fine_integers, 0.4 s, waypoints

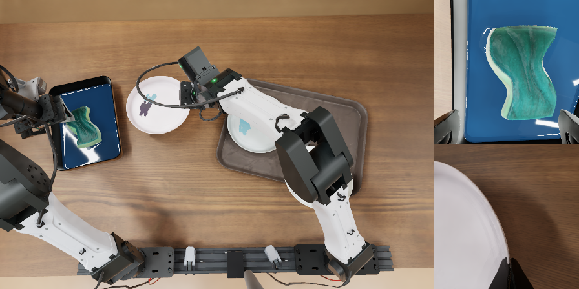R 434 113 62, 33 39 -86, 13 -92 -37, 3. L 352 459 97, 10 -14 -99, 34 -93 17, 76. Camera 62 33 790, 30 1 -95, -2 -100 -1
43411,11283,6212,-26965,-844,-5006,252,35212,45875,9684,29371,5270,1134,7571

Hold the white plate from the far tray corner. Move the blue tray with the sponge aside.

44359,11513,6501,-27057,-381,-5468,0,36938,43146,11719,29952,9226,-49,7571
